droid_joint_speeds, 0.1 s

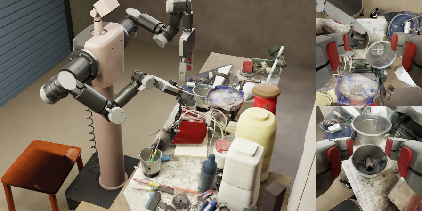R joints -49 110 39 -75 19 59 3, 412 227 154, 45 69 -57, 83 -55 -1, 78. L joints -165 -108 123 -76 -44 144 119, 390 278 254, -1 6 -100, 6 100 6, 100. Camera 883 -1532 1310, -29 77 -56, 94 35 0

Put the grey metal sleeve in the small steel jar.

[0.08, 0.01, 0.07, -0.14, 0.06, 0.17, 0.05, 0.00, 0.00, 0.00, 0.00, 0.00, 0.00, 0.00, 0.00, 0.05]
